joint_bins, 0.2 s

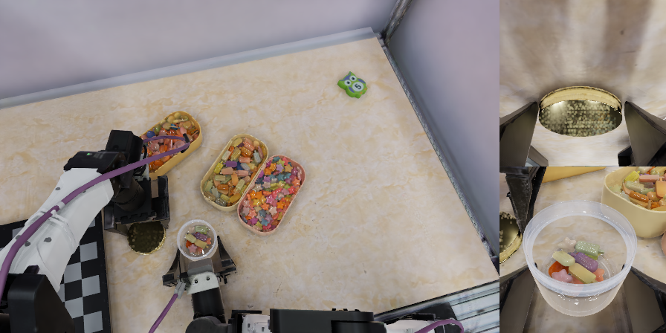R joints 74 135 58 72 75 4, 273 74 28, 100 0 -4, 0 -100 2, 82. L joints -18 124 93 -60 0 -14, 352 186 14, -3 1 -100, -8 -100 0, 85. Camera 152 0 740, 36 -10 -93, -24 -97 1

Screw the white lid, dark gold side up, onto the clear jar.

128 128 128 128 128 128 202 128 127 127 128 128 128 255
